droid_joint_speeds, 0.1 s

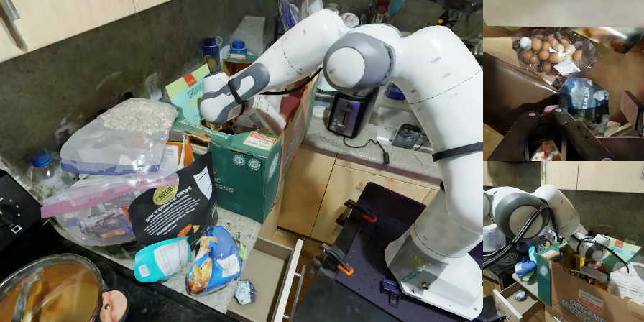R joints -9 49 6 -86 1 118 -47, 634 -18 36, -27 12 -96, -62 74 27, 58. Camera 184 535 727, 43 -60 -68, -81 -58 0

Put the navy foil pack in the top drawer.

[0.00, -0.01, -0.01, -0.02, 0.01, 0.01, 0.00, 0.33]
